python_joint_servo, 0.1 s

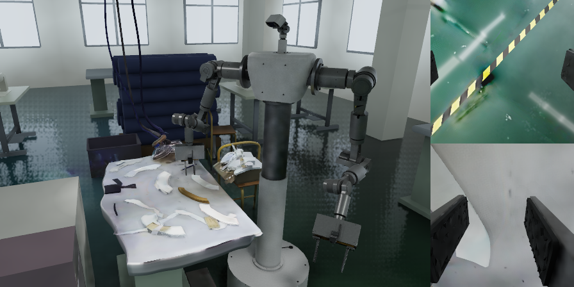R joints 90 -68 -84 -115 24 116 -35, 208 -432 73, 0 0 -100, 63 -78 0, 41. L joints -79 -88 105 -100 15 46 -21, 538 419 26, 71 -1 -70, 0 -100 1, 94. Torso joints 409. Base. Head -50 50. Camera 1619 545 877, -81 -47 -34, -50 87 0
right.servo_j([1.567, -1.187, -1.458, -2.013, 0.427, 2.020, -0.603])
right.gripper.move(0.041)
left.servo_j([-1.384, -1.538, 1.830, -1.748, 0.265, 0.801, -0.363])
left.gripper.move(0.094)
torso.move(0.409)
base.move(0.000, 0.000, 0.000)
head.move(-0.871, 0.872)

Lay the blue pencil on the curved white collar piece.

right.servo_j([1.435, -1.186, -1.338, -2.065, 0.445, 1.977, -0.513])
right.gripper.move(0.040)
